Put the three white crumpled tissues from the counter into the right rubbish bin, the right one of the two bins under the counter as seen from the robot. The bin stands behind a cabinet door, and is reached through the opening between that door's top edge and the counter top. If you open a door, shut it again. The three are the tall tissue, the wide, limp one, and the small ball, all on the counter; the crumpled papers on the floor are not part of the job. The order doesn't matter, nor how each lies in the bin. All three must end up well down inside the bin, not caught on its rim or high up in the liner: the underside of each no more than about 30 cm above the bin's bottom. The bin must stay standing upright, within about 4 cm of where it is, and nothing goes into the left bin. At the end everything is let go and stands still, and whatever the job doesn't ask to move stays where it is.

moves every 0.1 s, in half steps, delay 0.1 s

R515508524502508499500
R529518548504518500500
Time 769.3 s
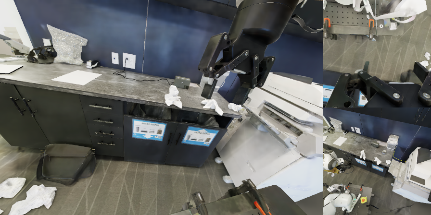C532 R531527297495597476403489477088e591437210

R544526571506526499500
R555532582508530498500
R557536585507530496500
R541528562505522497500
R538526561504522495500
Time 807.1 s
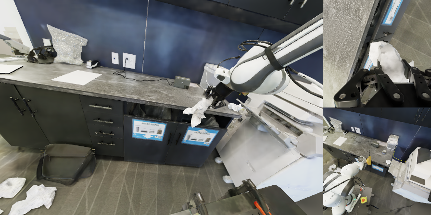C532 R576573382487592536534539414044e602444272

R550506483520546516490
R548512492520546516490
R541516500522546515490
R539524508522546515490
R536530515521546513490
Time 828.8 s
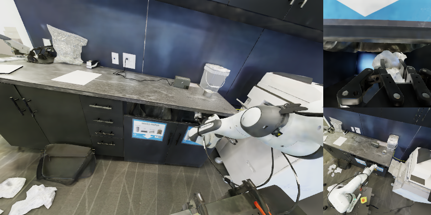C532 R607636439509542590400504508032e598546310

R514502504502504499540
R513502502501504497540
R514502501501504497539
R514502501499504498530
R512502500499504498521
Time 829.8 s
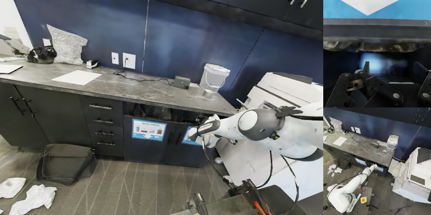C532 R608636440510541590401504509088e597548309

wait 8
R501496486497500499500
R500494470
R501488452494500501500
R503480439493502499500
R505472431489502501500
R506466424487502501500
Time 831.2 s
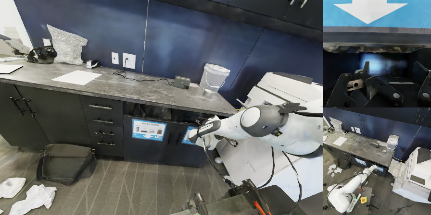C532 R608636436511542590401504510088e598544310

R503460416484500500500
R502456409482500501500
R503450402479500500500e519350522
R501444399478502501500e516346516
R501436394477502504500
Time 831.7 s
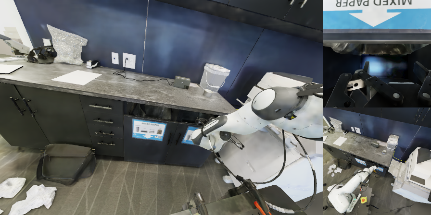C532 R609632425511548587401503511088e602528314

R497428392476504506500
R497422387473504508500
R498416385471504509500
R495416388471504509500
R494422394471504509500
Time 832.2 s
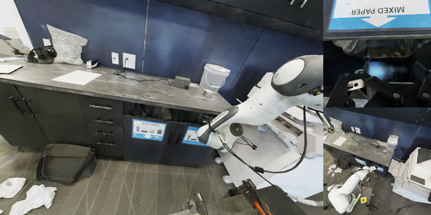C532 R610623412512558581401502513088e604508314

R492442415477504508500
R488460438483502507500
R489476456490500506500
R490486469493500504500
R491488475e493472492
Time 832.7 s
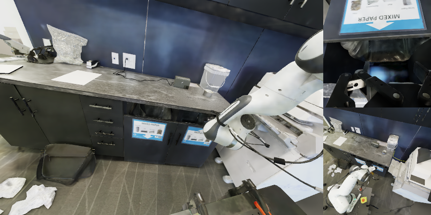C532 R610616403511565575401501514088e605492312

R492488482
R492486486
R494488494
R496492497
R497496499
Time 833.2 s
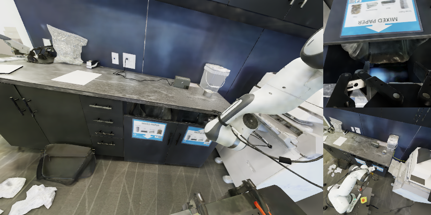C532 R609615400511567573401500515088e605489311

hold
hold
R502504503
R502502503
R500502504
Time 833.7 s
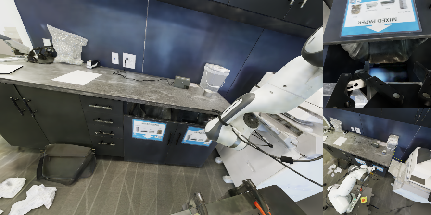C532 R609614399510567573401500514088e604488311

R500502504
R500502504
R500502504
R500502504
R500502504
R500502504
R500502504
R501504502
R501504502
R500504500
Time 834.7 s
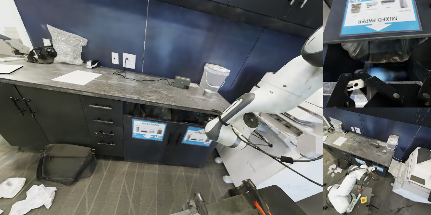C532 R609614400510567573401500514088e604488311

hold
hold
hold
hold
hold
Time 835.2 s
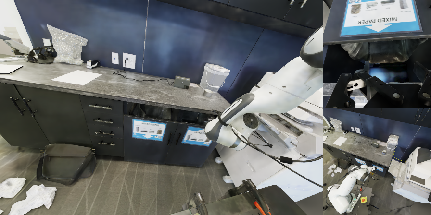C532 R609614400510567573401500514088e604489311

done
